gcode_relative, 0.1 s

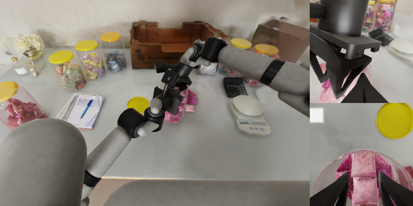R 541 2 164, -11 42 -90, 98 21 -2, 41. L 492 -26 200, 76 -61 -23, -63 -78 0, 0. Base. Camera 65 60 586, 69 0 -72, 1 -100 0

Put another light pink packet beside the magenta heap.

T1 G91 G1 X0.1 Y1.9 Z-9.3 A-0.1 B0.0 C-0.3 S40.9
